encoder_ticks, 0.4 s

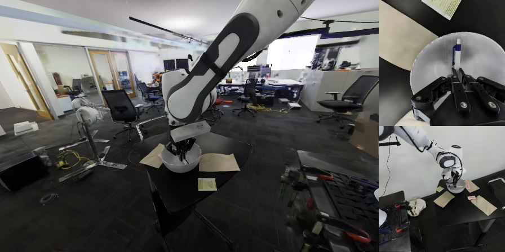R joints 18 41 -14 -100 12 139 32, 662 53 40, -1 -1 -100, 59 81 -1, 9. Camera 415 450 401, 42 -81 -42, -90 -44 -5
2249,2511,1885,911,2188,3634,2417,9

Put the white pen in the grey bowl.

2237,2517,1895,919,2187,3637,2416,0
